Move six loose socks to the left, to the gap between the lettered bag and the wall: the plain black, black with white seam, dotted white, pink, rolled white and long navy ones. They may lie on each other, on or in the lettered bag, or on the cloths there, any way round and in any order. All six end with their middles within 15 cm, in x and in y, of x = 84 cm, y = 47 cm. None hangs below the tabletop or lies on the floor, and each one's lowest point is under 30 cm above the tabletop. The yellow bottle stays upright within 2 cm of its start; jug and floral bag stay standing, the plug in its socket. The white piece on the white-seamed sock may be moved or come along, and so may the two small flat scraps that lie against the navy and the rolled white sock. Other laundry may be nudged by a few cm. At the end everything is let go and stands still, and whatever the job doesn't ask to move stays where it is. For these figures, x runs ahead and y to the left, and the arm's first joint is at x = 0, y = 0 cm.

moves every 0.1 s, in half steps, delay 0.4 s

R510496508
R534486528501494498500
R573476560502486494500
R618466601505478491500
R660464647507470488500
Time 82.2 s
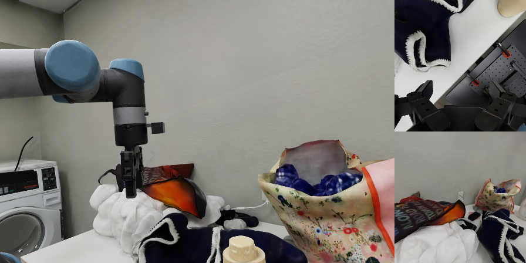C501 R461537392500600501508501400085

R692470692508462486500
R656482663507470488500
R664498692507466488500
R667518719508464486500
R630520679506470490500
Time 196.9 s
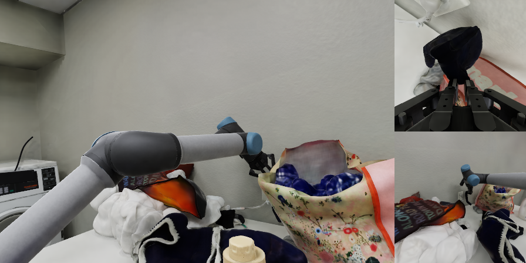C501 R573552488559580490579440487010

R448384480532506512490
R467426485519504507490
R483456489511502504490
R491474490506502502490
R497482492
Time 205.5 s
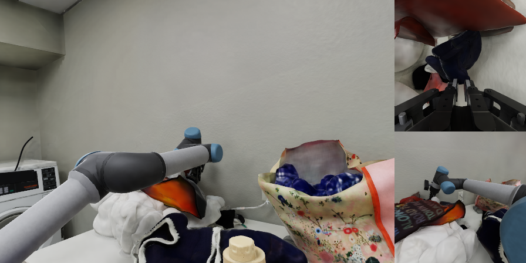C501 R496567565503584555564456564009

R500496500500500500506
hold
hold
hold
hold
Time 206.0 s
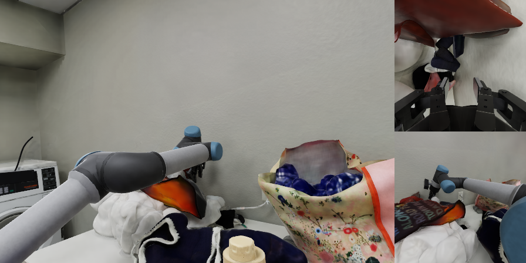C501 R496565565503584555564456564038

R502464479495508502500
R502390428486528508500
R500316373478546513500
R498330383480544512500
R495336380480542512500
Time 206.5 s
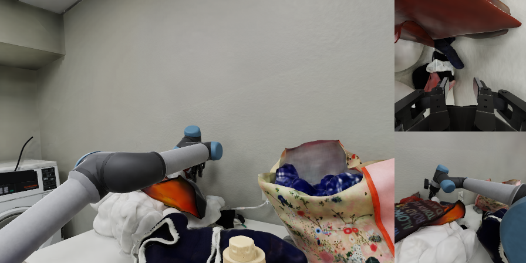C501 R496565565503584555564456564038

R494390414486530508500
R496430443492518505500
R498462465495510502500
R501482481497506501500
R502492490
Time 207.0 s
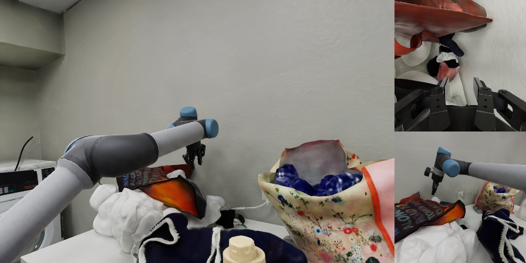C501 R496544551508588546576465554038

R502496494
R501498496
hold
hold
hold
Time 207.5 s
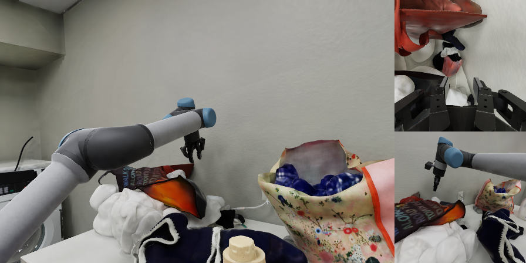C501 R495538546509590543580468551038

hold
hold
hold
hold
hold
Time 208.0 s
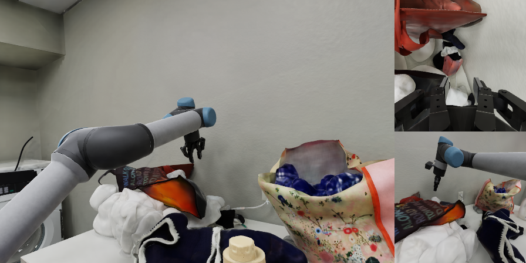C501 R495537545509590543580468550038

hold
hold
hold
hold
hold
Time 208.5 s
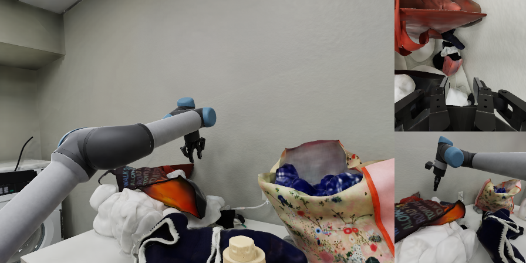C501 R495537546509590543580468550038

hold
hold
hold
hold
hold
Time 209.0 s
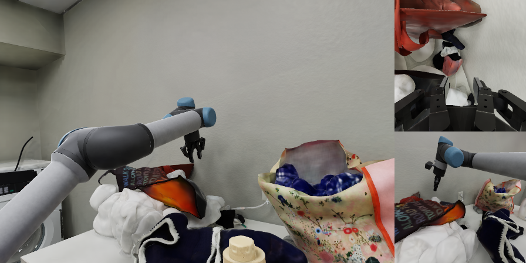C501 R495537546509590543580468550038

done
